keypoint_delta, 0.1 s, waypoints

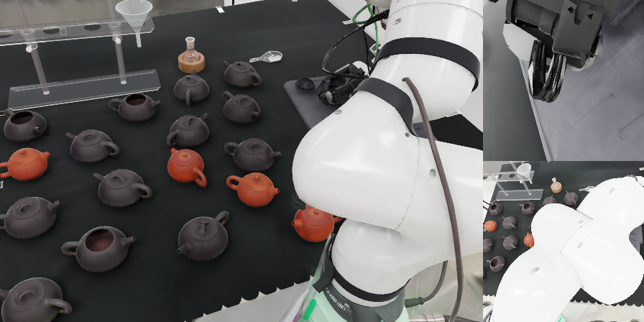R 254 684 973, -78 60 15, 19 0 98, 54, tips -13 -77 261, -14 2 267, -38 -48 187, -55 -49 184, -73 -50 175. Camera 724, 2 70 71, 100 -4 0

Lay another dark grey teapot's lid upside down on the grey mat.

R501499499503500518496500480t500500500
